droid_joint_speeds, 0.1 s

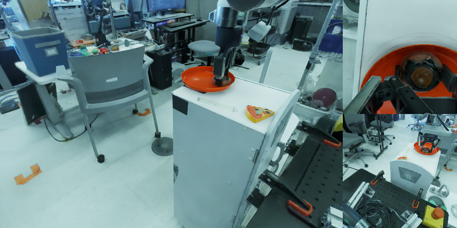R joints -8 27 3 -113 -3 141 -20, 615 -49 19, 0 1 -100, -30 95 0, 59. Camera 297 465 285, 61 -55 -57, -67 -74 -1

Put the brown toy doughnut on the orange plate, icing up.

[0.01, -0.01, 0.00, 0.08, 0.00, -0.09, 0.01, 0.79]
